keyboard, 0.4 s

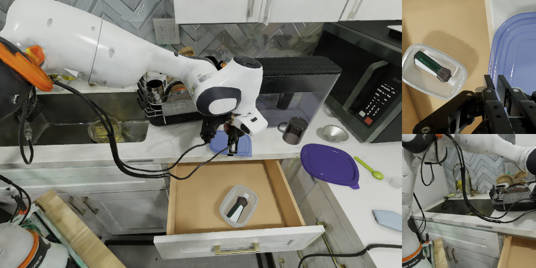R 108 532 448, -1 100 2, 13 -2 99, 13. Camera 566, 0 70 71, 100 0 0

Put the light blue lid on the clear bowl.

> d17 f2 s37 q16 x13
